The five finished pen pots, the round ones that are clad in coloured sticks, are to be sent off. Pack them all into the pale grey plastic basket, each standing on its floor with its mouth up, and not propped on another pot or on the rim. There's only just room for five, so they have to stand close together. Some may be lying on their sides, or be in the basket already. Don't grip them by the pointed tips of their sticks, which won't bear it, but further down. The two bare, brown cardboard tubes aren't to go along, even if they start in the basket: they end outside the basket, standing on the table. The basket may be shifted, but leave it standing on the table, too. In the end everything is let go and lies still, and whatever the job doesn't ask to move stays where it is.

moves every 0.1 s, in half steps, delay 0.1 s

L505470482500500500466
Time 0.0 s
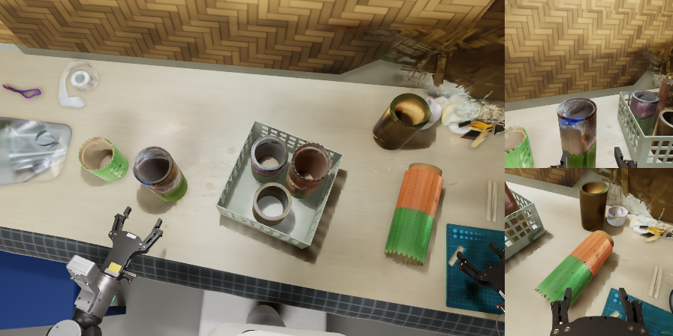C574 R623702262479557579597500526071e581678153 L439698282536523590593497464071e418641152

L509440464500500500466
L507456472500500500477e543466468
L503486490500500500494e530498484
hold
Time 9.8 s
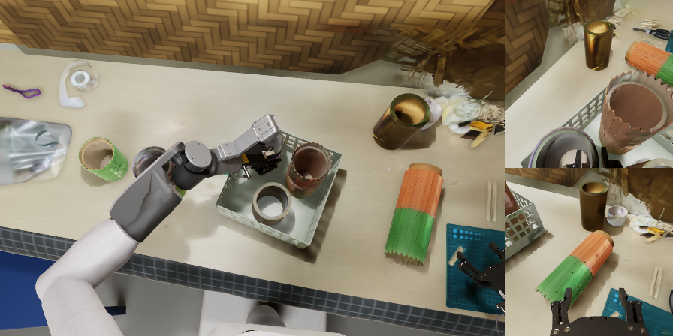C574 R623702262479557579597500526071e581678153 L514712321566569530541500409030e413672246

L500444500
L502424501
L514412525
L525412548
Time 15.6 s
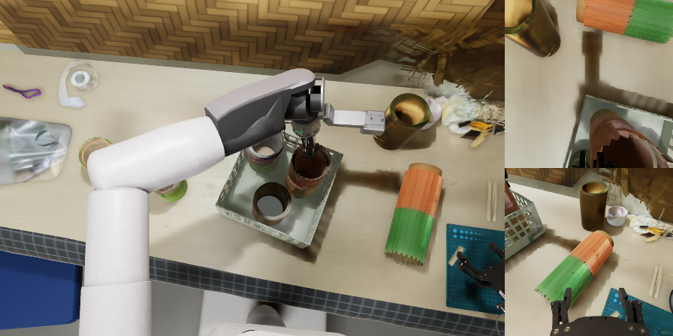C574 R623702262479557579597500526071e581678153 L536705321521598498490500400009e452625284

L500500500500500500492
L500500500500500500492
L500500500500500500492
L500494500
L500488500
L500488500
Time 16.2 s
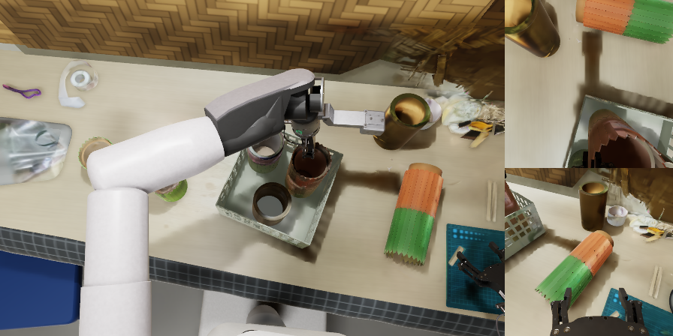C574 R623702262479557579597500526071e581678153 L536705321521598498490500401009e452625284

L500492500
hold
hold
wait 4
L528500512
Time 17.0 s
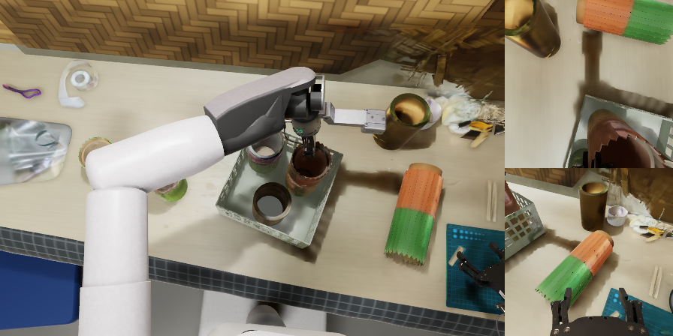C574 R623702262479557579597500526071e581678153 L536704321521598498490500400009e454624284

L556500522
L552500517
L523508507
L504514504
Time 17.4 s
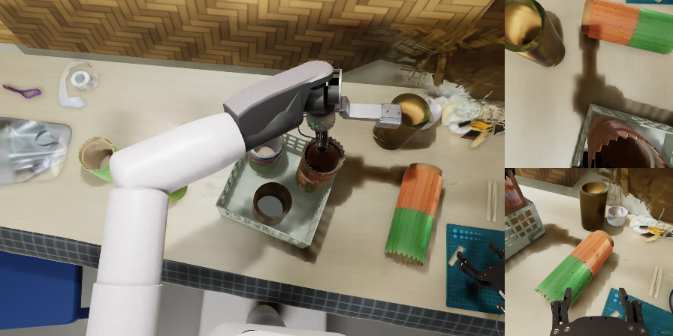C574 R623702262479557579597500526071e581678153 L544703324521598498490500400009e461625284

L502512501501500503522
L502506501501500503522
L500504500500500500518
L497504501
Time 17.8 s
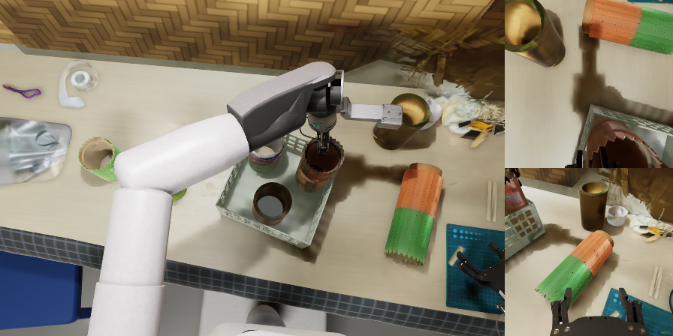C574 R623702262479557579597500526071e581678153 L544704324521598498490500400029e462625284

L497504501
hold
hold
L500482500
L500462500
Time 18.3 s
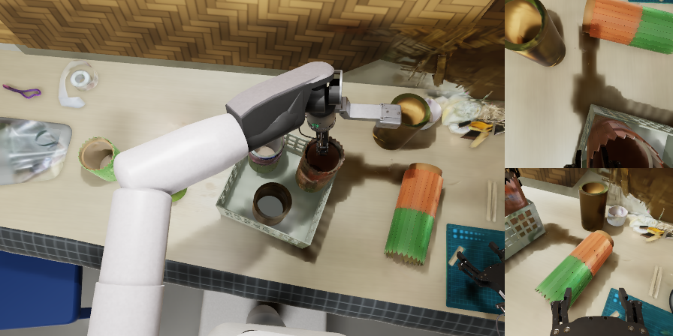C574 R623702262479557579597500526071e581678153 L544704324521598498490500400029e462623284

L501422503
L498394504
L488394492
L478412478e466428492
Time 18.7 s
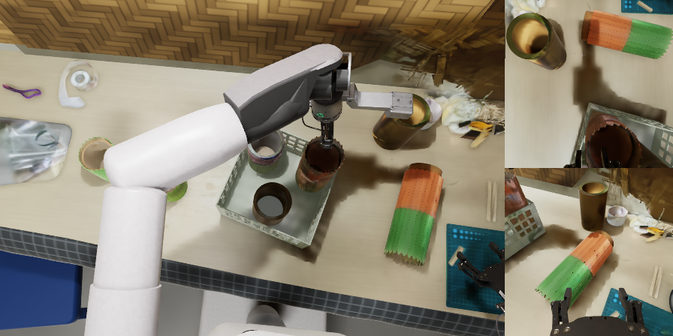C574 R623702262479557579597500526071e581678153 L543687323521598498490500400029e460614283

L472422466e462428487
L466422474
L480452486
L493482496
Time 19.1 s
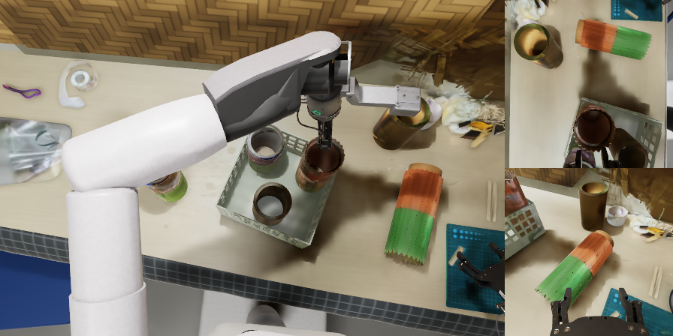C574 R623702262479557579597500526071e581678153 L539673318521598498490500400029e454604282

hold
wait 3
L487510503502502501500e489500499
L460538509503504499500e460508500
L428576509505508494500e423520497
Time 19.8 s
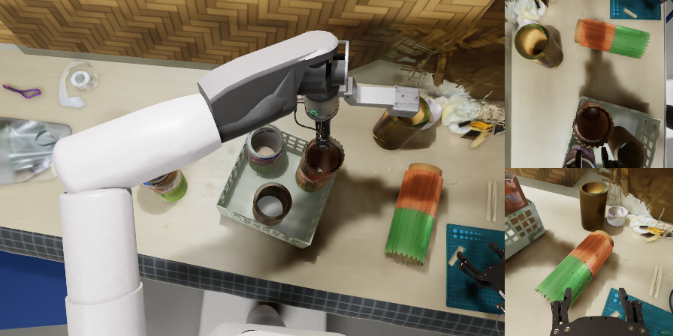C574 R623702262479557579597500526071e581678153 L536676318522598499488502401029e448605281

L403606494504506488500e391532490
L397620464499504484500e375538477
L407614435495500479500e376542467
L428596417490496475500e389538458
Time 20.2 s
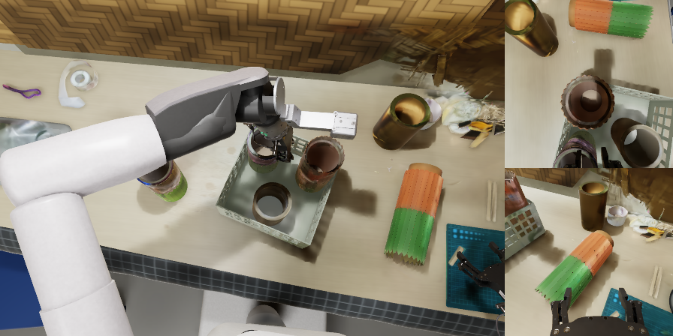C574 R623702262479557579597500526071e581678153 L518697314533594500486505401029e429610277

L451570419489494477500e412530458
L472540444492494485500e445520470
L489516472496496494500e478508487
L498502495
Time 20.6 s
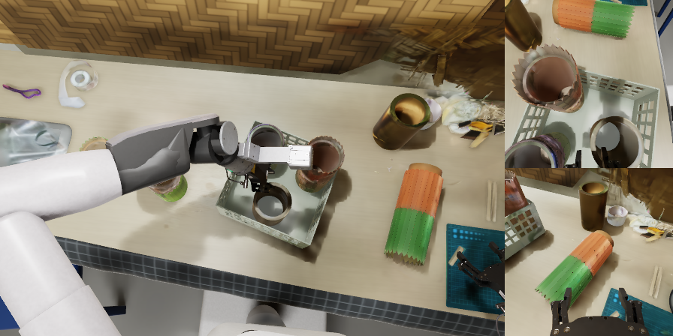C574 R623702262479557579597500526071e581678153 L511707302544590497490502400029e416615272

hold
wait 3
L504506500501500498507
L509514500499500497507
L510520498498500499505
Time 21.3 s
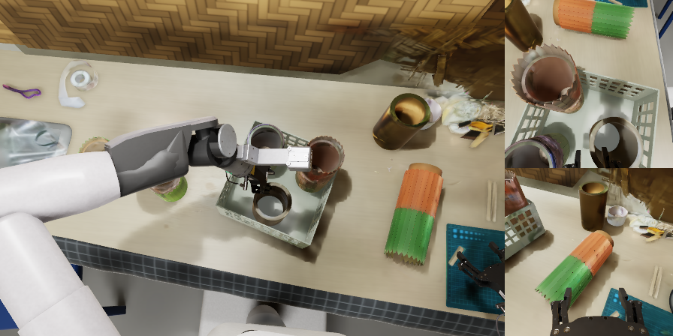C574 R623702262479557579597500526071e581678153 L512708302545589497490502400035e416615272

L511520501
L512518499498502499500
L512518499
L509518500
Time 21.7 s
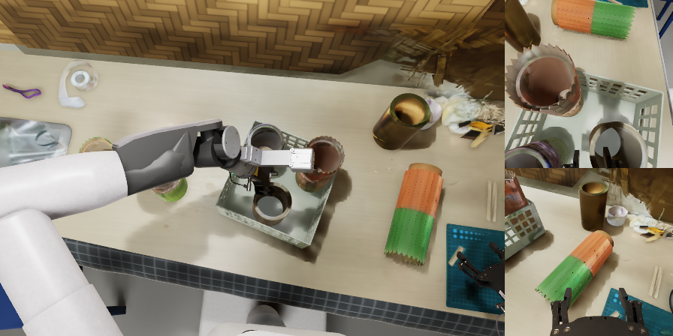C574 R623702262479557579597500526071e581678153 L514711302546589496490501401036e417617273

L505520498498500499493
L503522499498500499493
L500524500500500500494
L500522500
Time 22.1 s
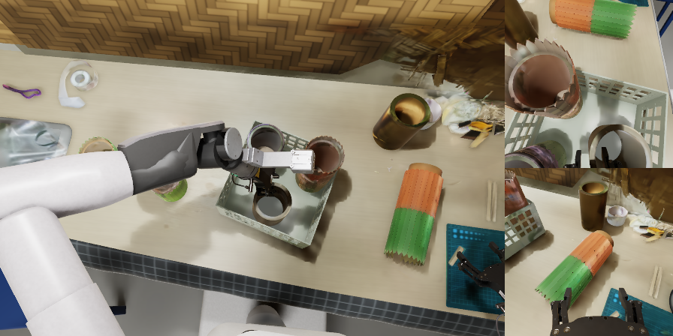C574 R623702262479557579597500526071e581678153 L515715302546589496490500401030e419619274

L500520500
L500516500
L500516500
L500516500
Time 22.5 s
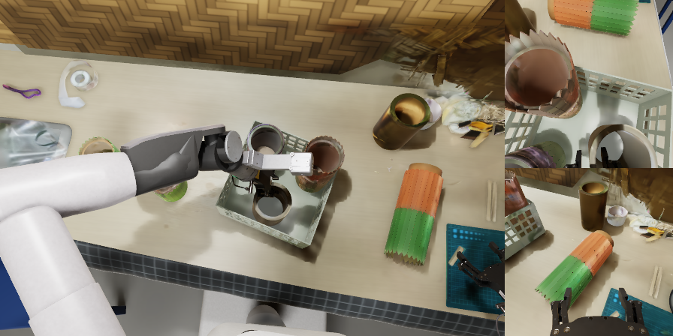C574 R623702262479557579597500526071e581678153 L515718302546589496490500401029e419621275

L500516500
L500512500
L502506501
hold
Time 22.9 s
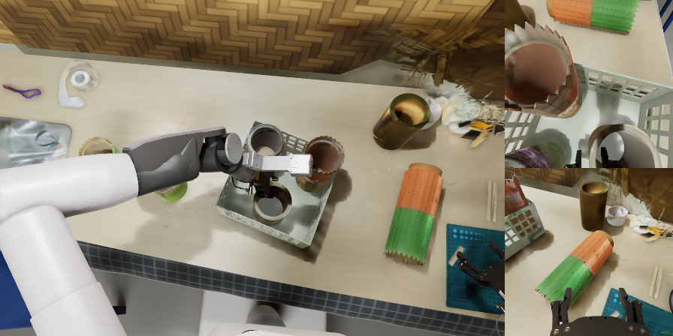C574 R623702262479557579597500526071e581678153 L515720302546589496490500401029e420622275

hold
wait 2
L500500500500500500471
L500500500500500500471
L500500500500500500483
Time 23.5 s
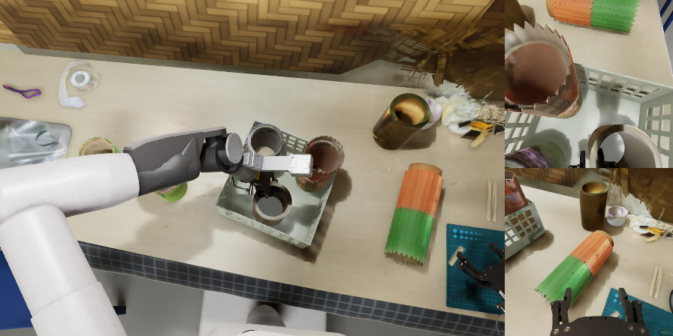C574 R623702262479557579597500526071e581678153 L515720302546589496490500401012e420622275

L500500500500500500489
L500500500500500500489
L500500500500500500489
L500494500
L500486500
L500468500
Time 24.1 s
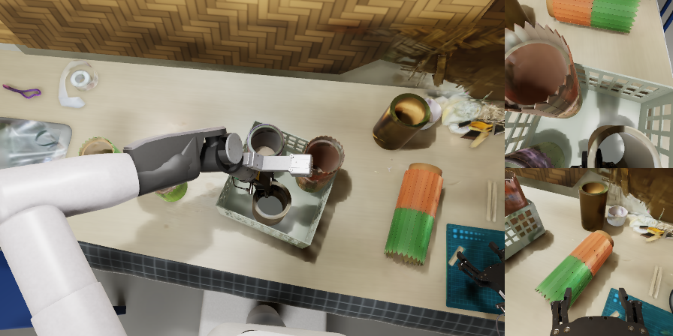C574 R623702262479557579597500526071e581678153 L515719302546589496490500401012e419621275

L500454500
L501420503
L502394501
L504376504
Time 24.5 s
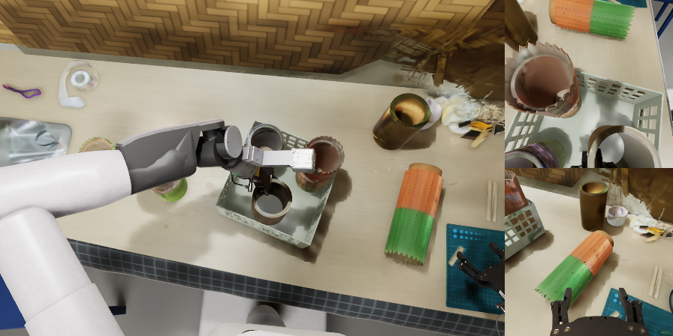C574 R623702262479557579597500526071e581678153 L515706302545589495490499401012e417615273

L503378504
L500378504
L500378504
L502378505
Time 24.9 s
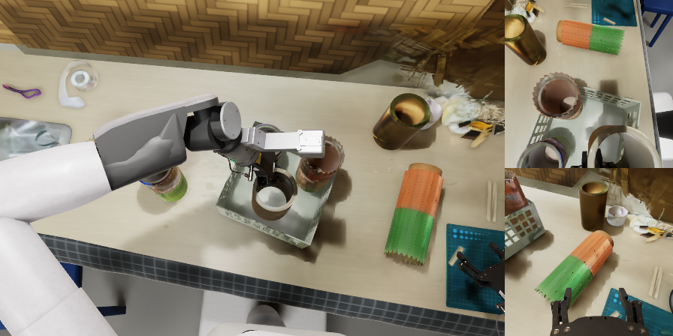C574 R623702262479557579597500526071e581678153 L515682302545589494490499401012e415605269

L502378505
L501406507
L501434507
L499470502
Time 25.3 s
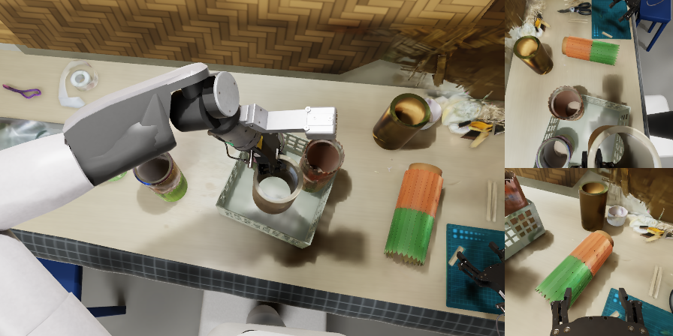C574 R623702262479557579597500526071e581678153 L515664302546589495490500401012e414598265

L502488501
hold
hold
L493498528501490498490e496512503
L469500601504468493490e485542508
